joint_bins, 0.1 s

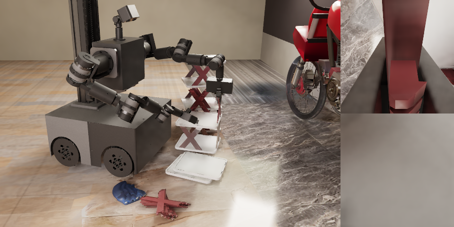R joints 145 -115 -31 33 19 8 -110, 359 243 208, 19 85 -49, 94 -29 -15, 86. L joints -14 114 132 -16 151 98 75, 524 300 331, -3 31 -95, -100 -8 1, 6. Camera 946 -1667 973, -34 88 -34, 93 36 0

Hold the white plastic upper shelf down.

128 128 128 128 128 128 128 255 127 129 136 130 120 132 128 0
